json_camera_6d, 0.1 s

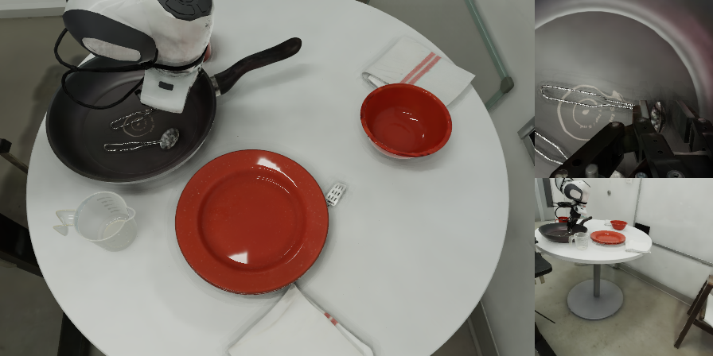R -197 -158 764, -30 16 94, 78 -52 34, 28. Camera 640, 1 -45 -89
{"arm": {"position": [-0.197, -0.158, 0.764], "rotation": [-0.543, -0.839, -0.033, 0.784, -0.520, 0.339], "gripper": 0.028}}

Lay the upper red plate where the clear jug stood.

{"arm": {"position": [-0.202, -0.161, 0.758], "rotation": [-0.535, -0.844, -0.048, 0.785, -0.517, 0.342], "gripper": 0.028}}
